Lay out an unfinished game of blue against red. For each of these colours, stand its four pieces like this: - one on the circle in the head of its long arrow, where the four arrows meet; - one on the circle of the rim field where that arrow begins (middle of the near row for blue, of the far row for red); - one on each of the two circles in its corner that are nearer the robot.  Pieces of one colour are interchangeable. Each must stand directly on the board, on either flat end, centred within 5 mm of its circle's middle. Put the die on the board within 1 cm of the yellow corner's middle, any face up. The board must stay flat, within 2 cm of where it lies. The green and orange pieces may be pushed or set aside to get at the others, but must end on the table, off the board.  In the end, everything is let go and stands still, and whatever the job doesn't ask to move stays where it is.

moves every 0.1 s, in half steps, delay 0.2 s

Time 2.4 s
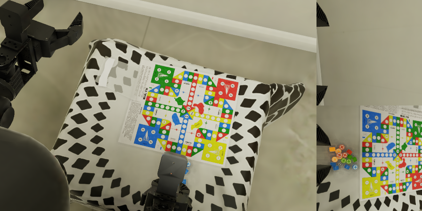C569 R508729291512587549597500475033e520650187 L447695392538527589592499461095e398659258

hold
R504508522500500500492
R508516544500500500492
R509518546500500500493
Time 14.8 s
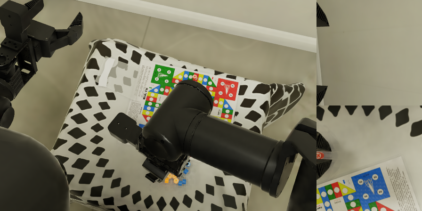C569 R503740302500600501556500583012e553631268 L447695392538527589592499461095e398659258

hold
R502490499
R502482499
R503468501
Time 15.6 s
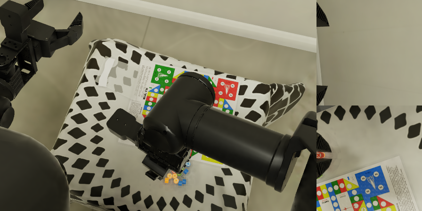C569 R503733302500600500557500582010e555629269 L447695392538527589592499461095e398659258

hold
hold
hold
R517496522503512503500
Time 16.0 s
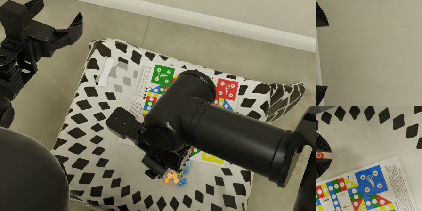C569 R503733302500600500556500583010e556627270 L447695392538527589592499461095e398659258

R531492544507524508500
R545492558507528508500
R543494559507528508500
R535494547507522506500
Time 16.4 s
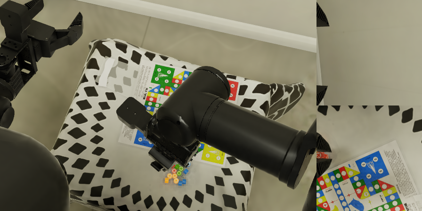C569 R507732307497600503564499576010e558626268 L447695392538527589592499461095e398659258

R537496548507522506500
R539498554507524506500
R537496548506522504500
R535498547506522504500
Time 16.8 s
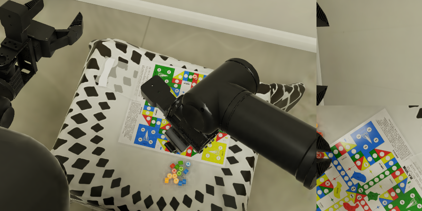C569 R514731318493599509576499565010e562624267 L447695392538527589592499461095e398659258

R539498554508526505500
R539500547506522504500
R538500545506522504500
R539500554510524505500
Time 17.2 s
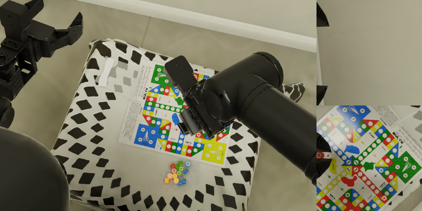C569 R522730328492598515586499551010e563624266 L447695392538527589592499461095e398659258

R533500549508522504500
R534504545508522504500
R536506555510524505500e485516499
R534506545508522504500e485516499
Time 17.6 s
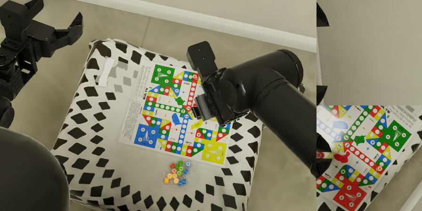C569 R529730338492597522593499537010e563624266 L447695392538527589592499461095e398659258

R527508537505520502500
R522508537505516502500
R521508533505514502500
R518508525504512500500
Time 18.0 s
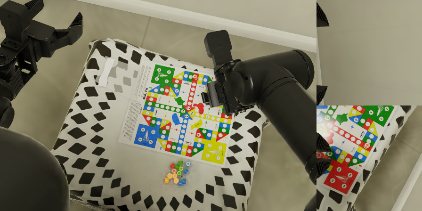C569 R536732347494596529597499523010e560627266 L447695392538527589592499461095e398659258

R514506520504510500500
R509504514503506501500
R508506510503506501500
R504508511503506501500
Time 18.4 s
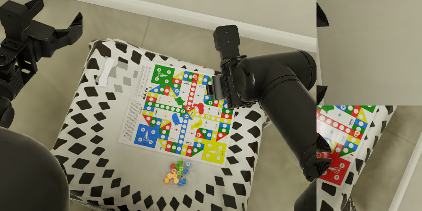C569 R540733352495595532599500515010e557628268 L447695392538527589592499461095e398659258

R504510509502506499500
R504510509502506499500
R505510509503506501500
R504508505
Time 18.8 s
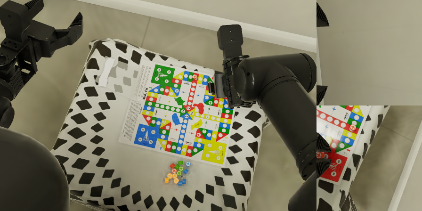C569 R541734354497594534599499512010e556628269 L447695392538527589592499461095e398659258

hold
R496500501
R496500501
hold
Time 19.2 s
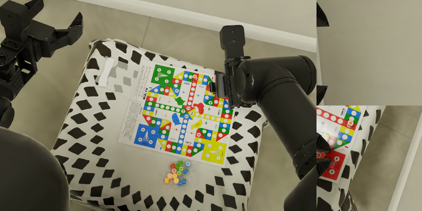C569 R542736355497594534600500509010e555629269 L447695392538527589592499461095e398659258

hold
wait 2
R498504501
R498510501
R499510498
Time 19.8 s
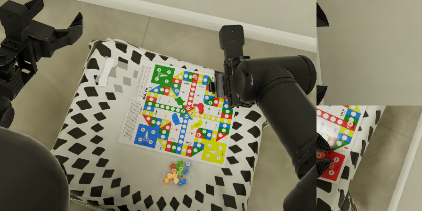C569 R542736355497594535600500510010e554629269 L447695392538527589592499461095e398659258

R501508497
R501504497499500498508
R499500498499500498508
R499496498500500500506
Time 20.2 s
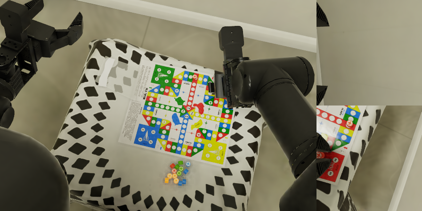C569 R541737355497594535600500509011e553629269 L447695392538527589592499461095e398659258

R497494499
R501480497
R504468499
R489468476496488500500
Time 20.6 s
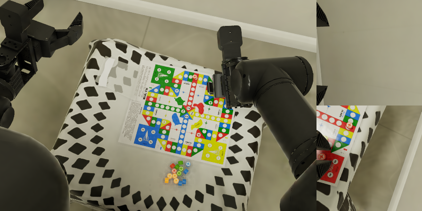C569 R541736355497594535600500510017e554629269 L447695392538527589592499461095e398659258

R472474453489474498500
R477486462490480497500
R475492462493484498500
R473496446492480496500
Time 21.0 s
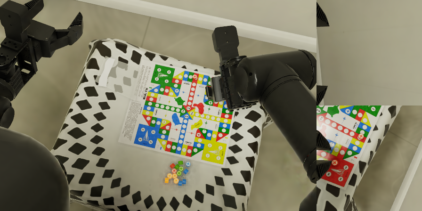C569 R537731349494595530598500519017e559627267 L447695392538527589592499461095e398659258

R465498434490476495500
R476500458493484498500
R478502459493486498500
R475502445492480495500e505508485
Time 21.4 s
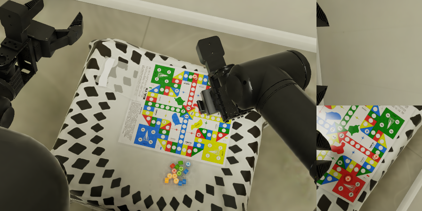C569 R531730339492597523595500532017e562626264 L447695392538527589592499461095e398659258

R465502434489476493500e503510486
R474502460493486498500
R480502463495486498500
R475504445492480495500
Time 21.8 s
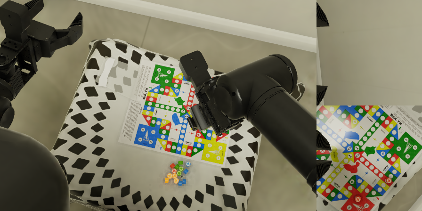C569 R526731329492598516590500544017e563627262 L447695392538527589592499461095e398659258

R465506434489476493500
R479504461494486496500
R477504462496484495500
R474506452493482494500
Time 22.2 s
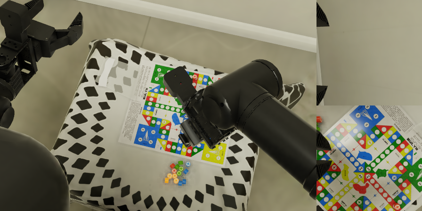C569 R521731319493599510584500555017e563628262 L447695392538527589592499461095e398659258

R470508447492480495500
R476506460494484496500
R487504477497490497500
R490504480499492496500
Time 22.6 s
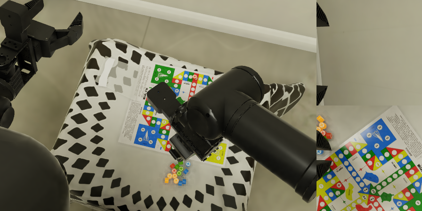C569 R516733311496600505577500564017e562629262 L447695392538527589592499461095e398659258

R490504480498490494500
R487504477497490497500
R492504484497492497500
R495504487497494497500e499488513
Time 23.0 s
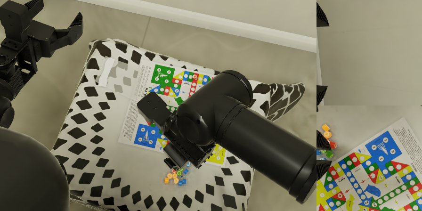C569 R513733307498600503572499569017e561629263 L447695392538527589592499461095e398659258

R493502488499494498500e499486515
R498502490499494496500
R494502485497492497500
R495500493
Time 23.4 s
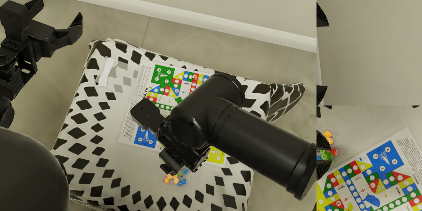C569 R512734304499600501569499572017e560628265 L447695392538527589592499461095e398659258

hold
hold
hold
hold
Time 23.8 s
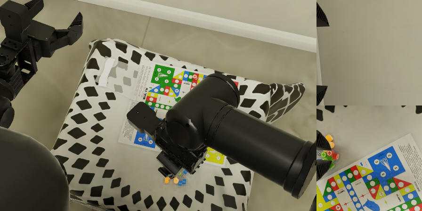C569 R511734302500600500567500574017e559628266 L447695392538527589592499461095e398659258

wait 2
R491506510
R479512518
R479514518
R485514516502498499500
R495514508
R497514503
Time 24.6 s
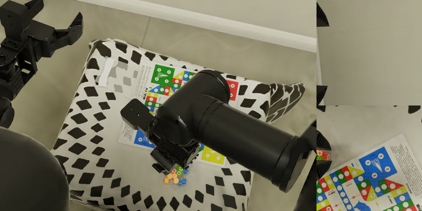C569 R507736305501600501567499575017e555629268 L447695392538527589592499461095e398659258

R502512499e498494507
R500510500e498494507
R503508501
R501506502
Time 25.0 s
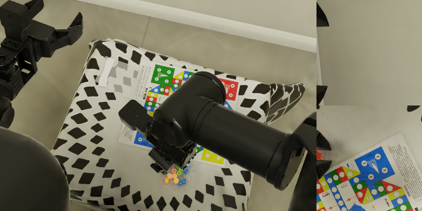C569 R507739306501600501566499575017e554629269 L447695392538527589592499461095e398659258

R500504500500502500494
R500502500500502500494
R499500498499500503491
R497500499499500503494
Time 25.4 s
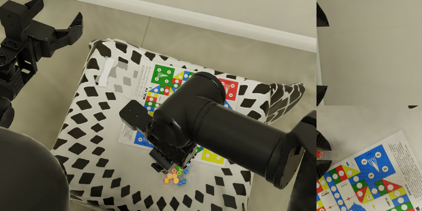C569 R507740306501600501566498575015e553629270 L447695392538527589592499461095e398659258

hold
R503498501
R500490500
R500482500
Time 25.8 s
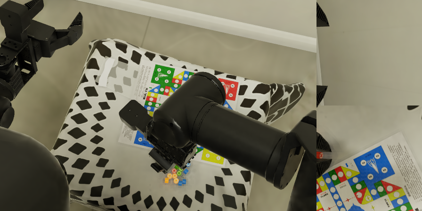C569 R507740306500600501566499575011e554629270 L447695392538527589592499461095e398659258

R501468502
R501458502
R499472503
R497490503e505488507
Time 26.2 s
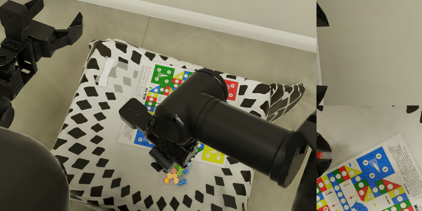C569 R507735306500600500566499575011e555628270 L447695392538527589592499461095e398659258

Re503490507
hold
hold
hold
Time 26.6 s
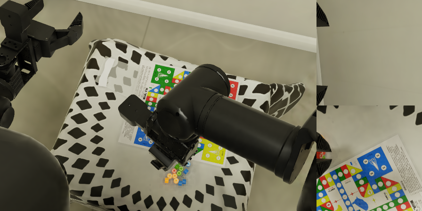C569 R507733306500600501566499575011e556626270 L447695392538527589592499461095e398659258

hold
R504496509507508508490
R506494521516514515490
R513494529520518520504
R509494531522518524500
